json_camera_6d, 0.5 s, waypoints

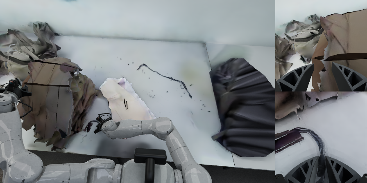R -274 243 1200, -48 3 87, 71 -58 41, 12. L -657 -30 922, -28 -39 88, 93 13 35, 39. Camera 1141, 1 -57 -82
{"right": {"position": [-0.274, 0.243, 1.200], "rotation": [-0.516, -0.817, -0.258, 0.707, -0.576, 0.411], "gripper": 0.012}, "left": {"position": [-0.657, -0.030, 0.922], "rotation": [0.252, -0.911, -0.326, 0.927, 0.130, 0.353], "gripper": 0.039}}

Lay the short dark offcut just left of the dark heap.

{"right": {"position": [-0.225, 0.175, 1.162], "rotation": [-0.454, -0.865, -0.215, 0.779, -0.502, 0.376], "gripper": 0.000}, "left": {"position": [-0.656, -0.030, 0.923], "rotation": [0.254, -0.911, -0.326, 0.926, 0.131, 0.355], "gripper": 0.040}}
